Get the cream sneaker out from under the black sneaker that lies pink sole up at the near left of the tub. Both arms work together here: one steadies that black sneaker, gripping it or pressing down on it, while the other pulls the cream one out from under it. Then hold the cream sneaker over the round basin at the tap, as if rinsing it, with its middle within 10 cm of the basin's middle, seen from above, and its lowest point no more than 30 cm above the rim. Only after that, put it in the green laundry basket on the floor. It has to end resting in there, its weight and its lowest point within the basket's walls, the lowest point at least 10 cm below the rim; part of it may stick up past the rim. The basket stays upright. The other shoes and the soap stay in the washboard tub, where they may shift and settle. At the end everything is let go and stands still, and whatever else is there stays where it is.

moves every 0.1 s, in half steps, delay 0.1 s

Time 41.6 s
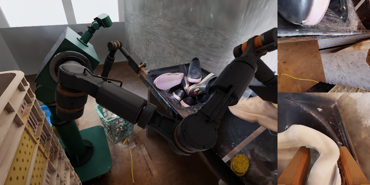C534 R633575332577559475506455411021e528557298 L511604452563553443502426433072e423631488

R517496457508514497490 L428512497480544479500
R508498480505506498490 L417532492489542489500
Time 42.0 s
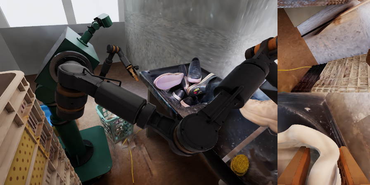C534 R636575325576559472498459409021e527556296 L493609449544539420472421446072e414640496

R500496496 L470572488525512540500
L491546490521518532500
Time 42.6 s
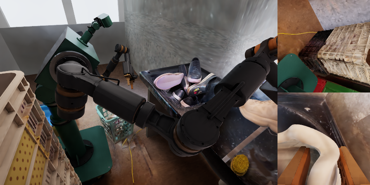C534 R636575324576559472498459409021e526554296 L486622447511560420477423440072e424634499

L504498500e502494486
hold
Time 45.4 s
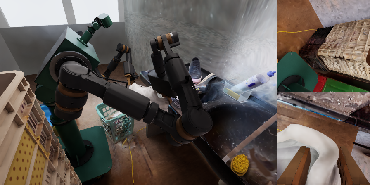C534 R534606385530595505562485423021e535569316 L487622447509560420477424440072e425633498

R432570593498478504490
R436570595497478503490e491596624
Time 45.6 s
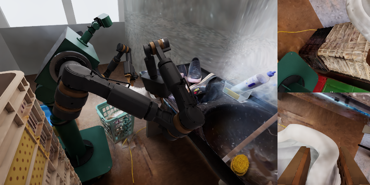C534 R527613395528596507567486427021e537577328 L487622447509560420477424440072e425633498

R439572596497476501490e476610624
R445570592499476502490
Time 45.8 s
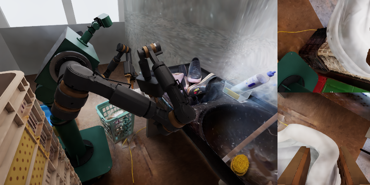C534 R521620405528596509573485433021e536586340 L487622447509560420476424440072e425633498

R454562581498480499490
R468544558498486499490e466566564
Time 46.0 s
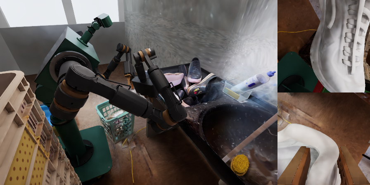C534 R516628414527596510578485439021e533594350 L487622447509560420476424440072e425633498

R478530539500488500490e462570547
R485516522501494503490
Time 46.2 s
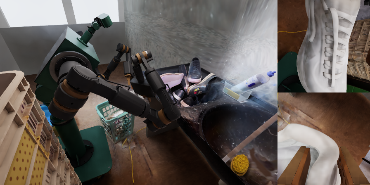C534 R514632420527596511580484442021e530600356 L487622447509560420476424440072e425633498

R493506506
hold
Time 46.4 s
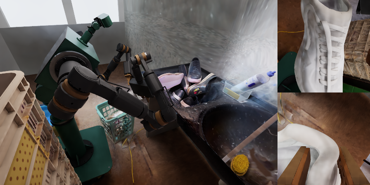C534 R512633422526596512581485444021e528603358 L487622447509560420476424440072e425633498

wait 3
L497510481502500496500
L493520463506498491500
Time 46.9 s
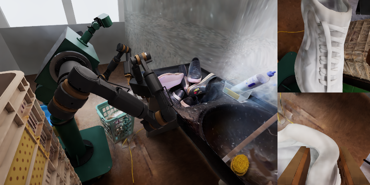C534 R512633421526596511581484444021e528603358 L487622446509560421476424440072e425633497

L495528455507498494500
L498532452503498497500
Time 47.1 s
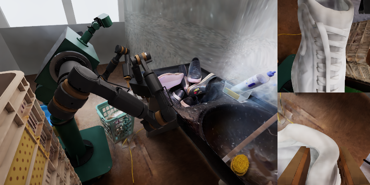C534 R512633421526596511581484444021e528603358 L486624442512561422474426438072e423635496

L499528459
L500526468
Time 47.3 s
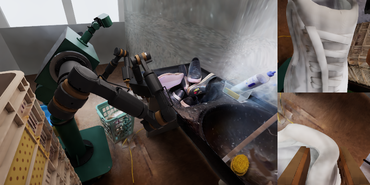C534 R512633421526596511581484444021e528603358 L486627437513562423474427437072e420636495

L502514484500500500460
L499504497500500500460
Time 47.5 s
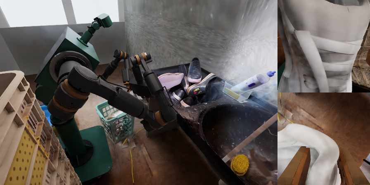C534 R512633421526596511581484444021e528603358 L487630434513562423474427437069e419636494

L500500500500500500460
L500500500500500500460
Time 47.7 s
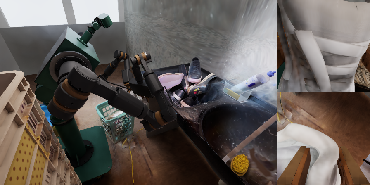C534 R512633421526596511581484444021e528603358 L487630434513562423474427437065e419636494

L500500500500500500460
hold
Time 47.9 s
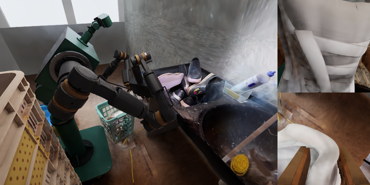C534 R512633421526596511581484444021e528603358 L487630434513562423474427437065e419636494

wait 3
R500500500500500500523
R501500498500500500523
R500500500500498500518
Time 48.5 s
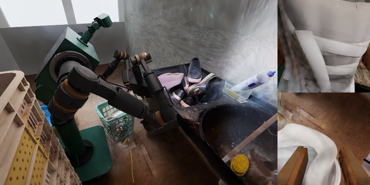C534 R512633421526596511581485443031e528603358 L487631434513562423474427437065e419637494

R500500500500500500507
hold
